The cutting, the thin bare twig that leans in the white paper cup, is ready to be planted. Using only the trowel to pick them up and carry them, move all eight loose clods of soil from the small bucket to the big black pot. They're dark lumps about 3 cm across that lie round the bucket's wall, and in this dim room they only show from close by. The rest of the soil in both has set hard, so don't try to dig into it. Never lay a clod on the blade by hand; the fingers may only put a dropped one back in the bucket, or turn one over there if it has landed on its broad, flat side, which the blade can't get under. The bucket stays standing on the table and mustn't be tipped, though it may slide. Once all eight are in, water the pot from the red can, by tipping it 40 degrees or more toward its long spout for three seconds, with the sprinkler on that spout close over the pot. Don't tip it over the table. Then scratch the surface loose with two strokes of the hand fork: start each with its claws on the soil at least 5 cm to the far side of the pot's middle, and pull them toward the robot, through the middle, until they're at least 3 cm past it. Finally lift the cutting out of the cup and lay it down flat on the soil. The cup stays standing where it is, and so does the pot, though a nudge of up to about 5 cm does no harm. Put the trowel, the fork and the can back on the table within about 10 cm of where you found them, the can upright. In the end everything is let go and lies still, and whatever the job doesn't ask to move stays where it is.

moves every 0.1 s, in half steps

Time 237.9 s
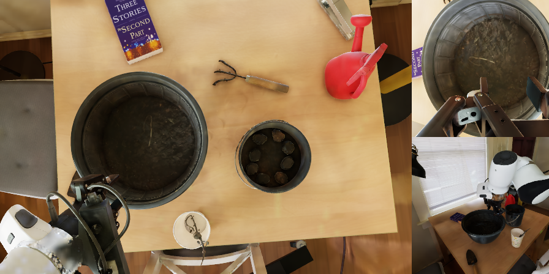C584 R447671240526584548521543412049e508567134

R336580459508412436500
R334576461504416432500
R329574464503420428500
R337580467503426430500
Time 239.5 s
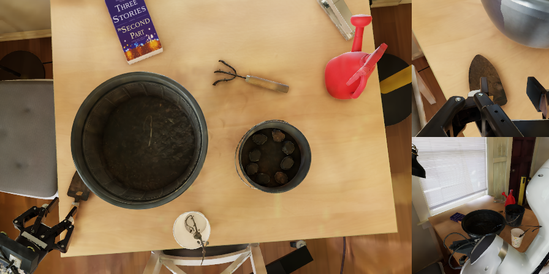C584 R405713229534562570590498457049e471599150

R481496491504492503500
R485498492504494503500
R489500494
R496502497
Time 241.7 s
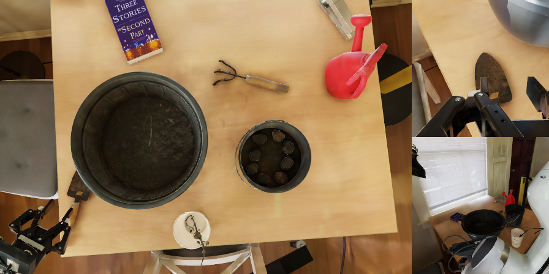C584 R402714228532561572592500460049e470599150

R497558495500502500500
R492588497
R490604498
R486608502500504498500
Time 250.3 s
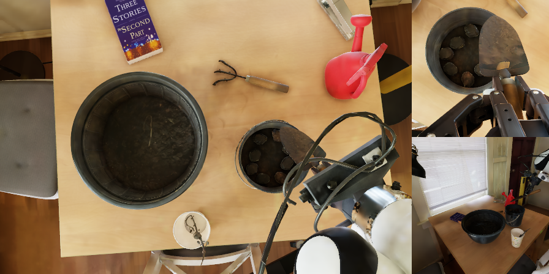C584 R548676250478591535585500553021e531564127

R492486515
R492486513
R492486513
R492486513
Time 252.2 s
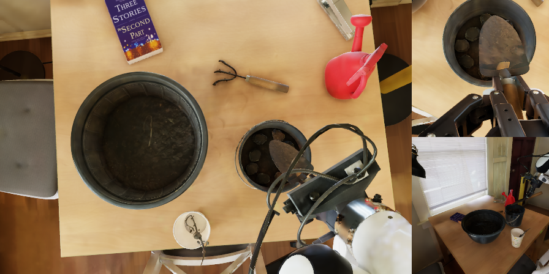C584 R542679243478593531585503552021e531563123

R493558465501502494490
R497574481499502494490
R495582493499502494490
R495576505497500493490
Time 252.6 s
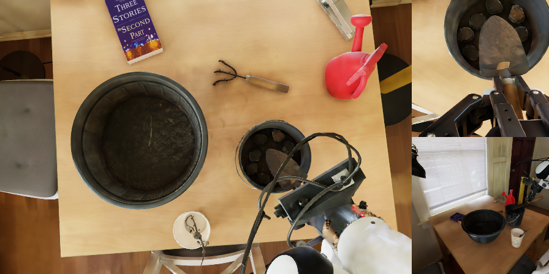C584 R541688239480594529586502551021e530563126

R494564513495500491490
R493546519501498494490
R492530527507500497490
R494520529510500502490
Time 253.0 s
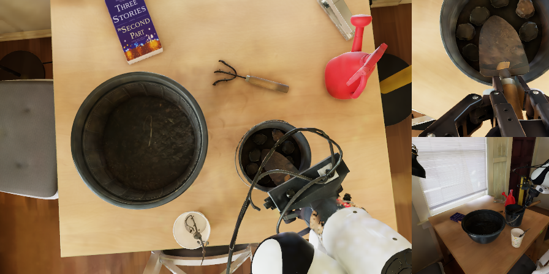C584 R539696241482595527586502551021e529565133

R494516527512500502490
R499510520510498502490
R504506515508498499490
R504502511507498497490
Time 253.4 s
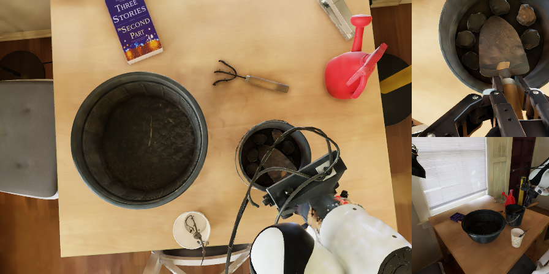C584 R538698243480593529586502551021e528566136

R505500509507500497490
R505500507507500497490
R505500505
R504500503
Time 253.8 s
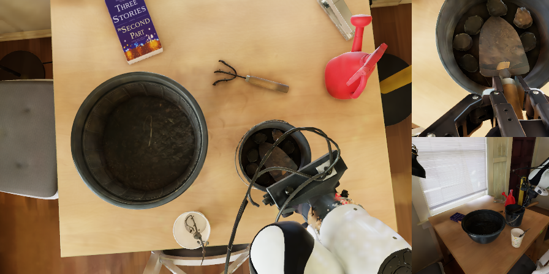C584 R538698244481593531586501551021e528566136

hold
hold
R501500496
R501502496
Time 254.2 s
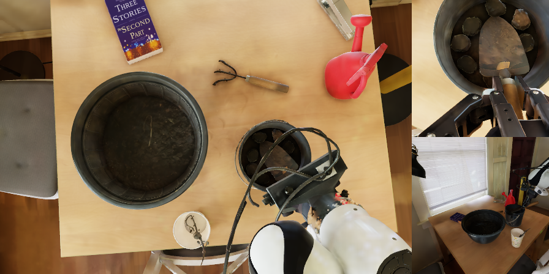C584 R539698244481593532586500551021e528566136

R501502494
R499500494
R499500496
hold
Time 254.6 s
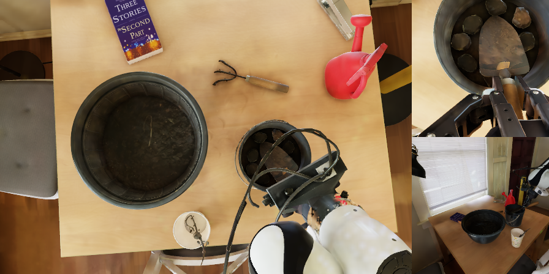C584 R539698244481593532586500551021e528566136

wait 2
R502500500498500500490
R506502503
R505506507
R504510511496500499490
R500512514498500500490
R497514520500500502490
R494514525504500503490
R493512531505498505490
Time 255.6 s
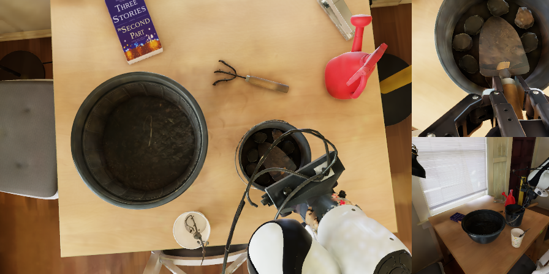C584 R538699244480592533586500551021e528566138

R495510534505498505490
R495508534505498505490
R497506532508500503490
R497506532508500503490
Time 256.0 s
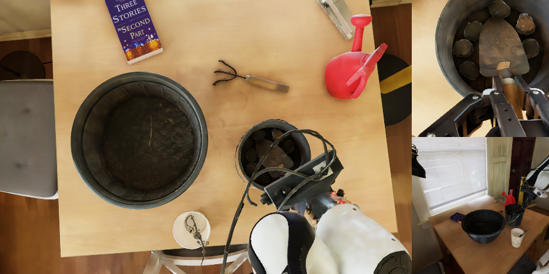C584 R536700246478591535586500551021e527567139

R497504530
R500502526
R503502523
R503502521
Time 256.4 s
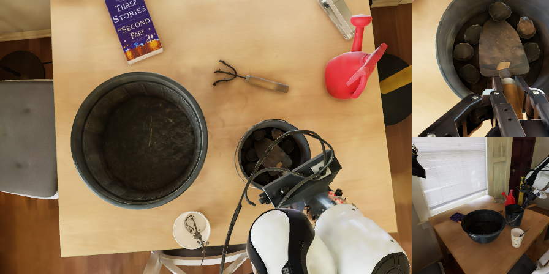C584 R536700247478590537586500551021e527567140

R503502521
R503502521
R503502519
R504502513
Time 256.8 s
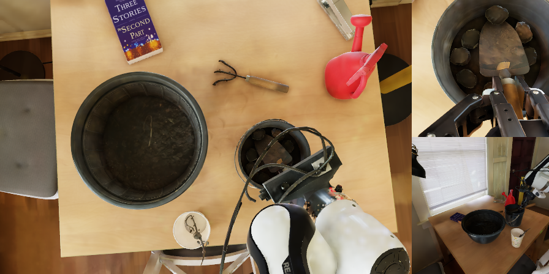C584 R536701249478590537586500551021e527568142

R503502505
hold
R499500496
R497500493
R497500493
R497500493
R497500493
R497500493
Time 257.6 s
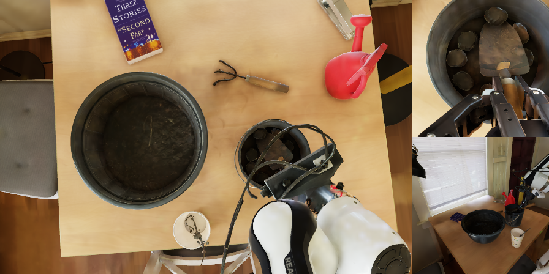C584 R537701250478590537586500551021e527568143

R497500495
R497498495
R499498496
R499498496
R499498496
R499498496
R501498496
R501498496
R500498498
R501496494503500505490
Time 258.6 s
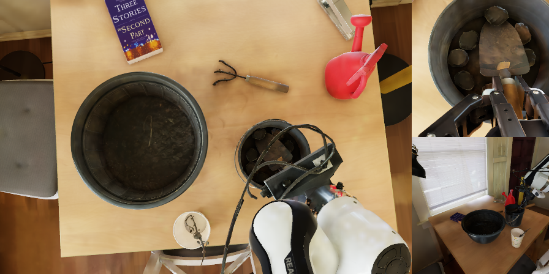C584 R536701250477590537586500551021e527568143

R503494490507500507490
R506492489513500510490
R509488491517500511490
R507486493520500513490
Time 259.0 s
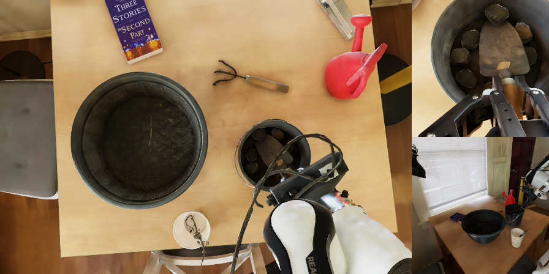C584 R537701248473587542586502551021e528568142

R507484495520500513490
R505484497523500512490
R505486497523502512490
R505488495523502512490
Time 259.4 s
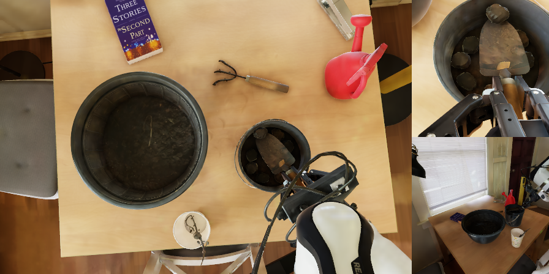C584 R537700248467579551586502551021e529567140

R505490493521500511490
R510488489521500511490
R512488486521500511490
R515484484519502511490
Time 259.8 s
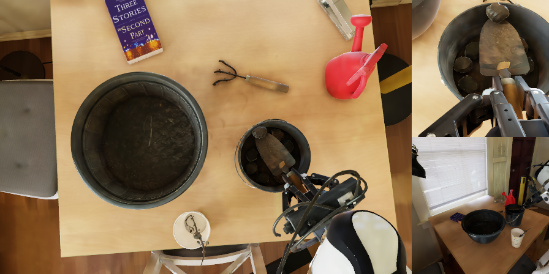C584 R537699247462571559585502552021e531567139

R517482482519502511490
R515468484515502510490
R515456484513502508490
R512454488511502506490
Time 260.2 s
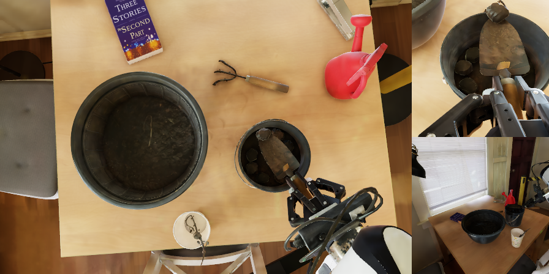C584 R539695245458564564585502553021e532566136

R508456489509502505490
R506470489506502503490
R507484491
R507494491
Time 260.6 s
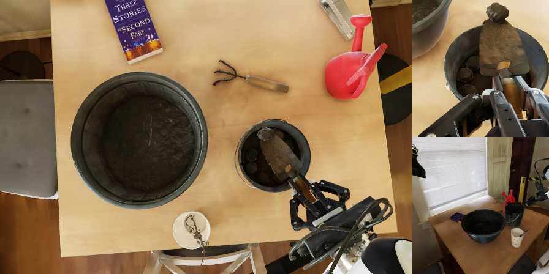C584 R539690245458561566585502553021e532565132

R507500493
R509502493
R509502495
R509502495
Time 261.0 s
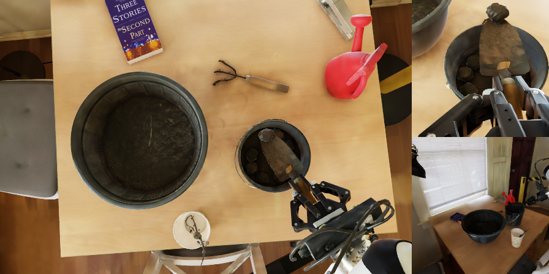C584 R539690244458562567585502552021e532565131

R505500497
hold
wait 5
R488502502498498500490
R477502507498494500490
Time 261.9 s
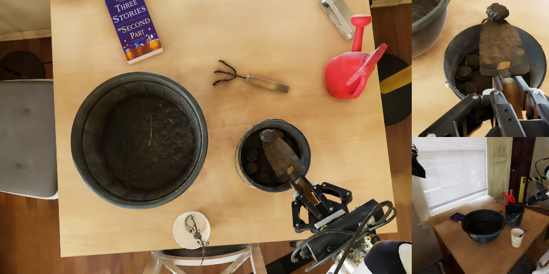C584 R540690244458561567585502552021e532565131

R443502514498486500490
R418502520498478500490
R393502528498472500490
R381502538498470500490
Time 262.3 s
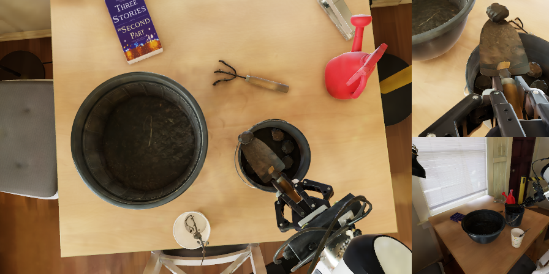C584 R528690245450561562579502562021e530565131

R376504546498470500490
R377510550496470499490
R377516552496470499490
R376520556494470499490
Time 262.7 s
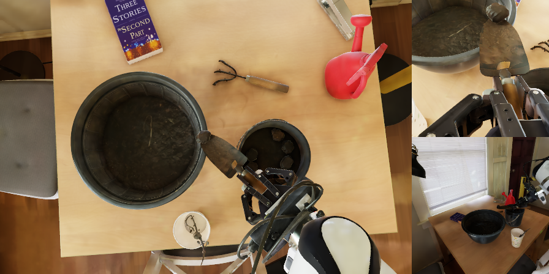C584 R509688248441561553567501574021e527565135

R374522558494468499490
R372522559494468499490
R367522561496468499490
R365522560496470499490
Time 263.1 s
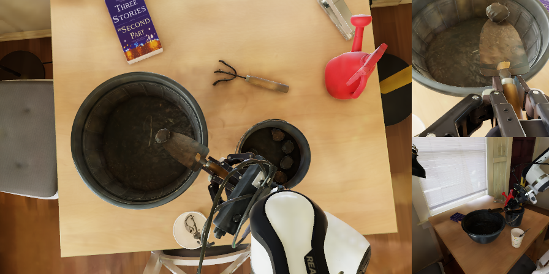C584 R490688253433561542553500585021e524568141

R369526561494470499490
R374528560494472497490
R392538556491478493490
R407548551490482486490
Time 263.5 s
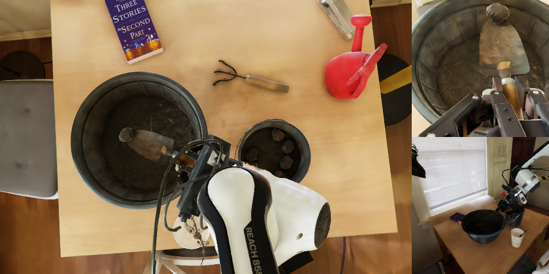C584 R473689258429563530539500592021e520571149

R431560544487488480490
R445570542486494472490
R462578539485500465490
R468582536486504461490
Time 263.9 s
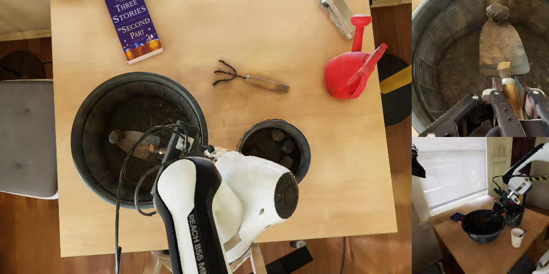C584 R466696260436574520533502594021e516575154

R475564535486506459490
R479544533486506457490
R478514535485506449490
R474492537484506443490
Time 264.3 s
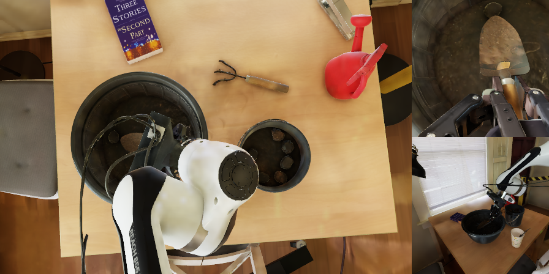C584 R464700261456589513533502594021e510577156

R468482536486506447490
R465482531485506451490
R484480526488506462490
R503476523490504470490
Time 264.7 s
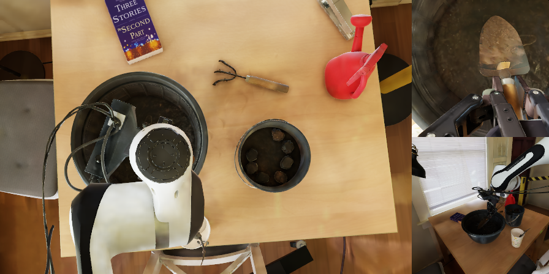C584 R462694262478597507534501594021e504578154

R513464518495504481490
R516452515497504491490
R509434509501502504490
R501418504506500515490
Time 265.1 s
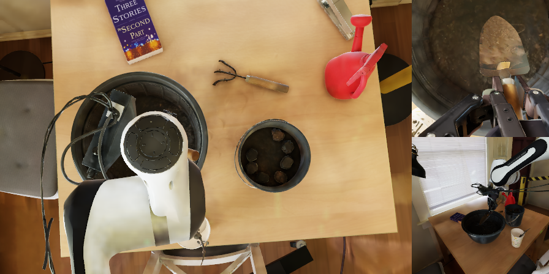C584 R466686264483598507536500593021e505576152

R508414499507498521490
R518420491506496525490
R543440482504494525490
R562458479505492521490
